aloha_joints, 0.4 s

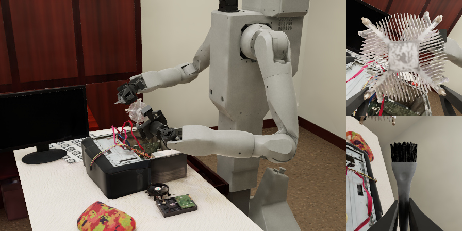R joints -6 -50 21 109 5 18 22, 567 -151 318, 56 83 -10, 51 -25 82, 13. L joints 4 31 -15 -102 48 27 54, 516 80 294, 21 -98 5, -88 -17 45, 82. Torso joints -203. Base. Head 0 48. Camera 932 1581 881, -32 -88 -34, -94 34 0
[0.064, 0.544, -0.260, -1.786, 0.842, 0.475, 0.949, 0.91, -0.101, -0.865, 0.373, 1.906, 0.087, 0.317, 0.391, 0.14, -0.203, 0.000, 0.000, 0.000, 0.000, 0.830]

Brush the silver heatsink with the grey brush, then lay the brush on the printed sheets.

[0.074, 0.624, -0.238, -1.797, 0.818, 0.530, 0.934, 0.78, 0.024, -0.930, 0.282, 1.957, -0.012, 0.204, 0.350, 0.00, -0.203, 0.000, 0.000, 0.001, 0.000, 0.830]
